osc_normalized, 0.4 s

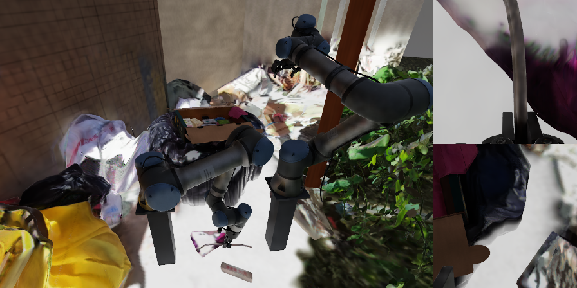R 370 -365 862, 49 1 -87, -1 -100 -2, 88. L 17 -16 26, 8 30 -95, 97 -25 0, 10. Camera -803 140 1192, 85 -11 -52, -13 -99 0

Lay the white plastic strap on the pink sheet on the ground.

[0.000, 0.000, 0.000, 0.000, 0.000, 0.000, -1.00, -0.001, 0.005, -0.004, 0.018, 0.004, 0.001, -0.20]
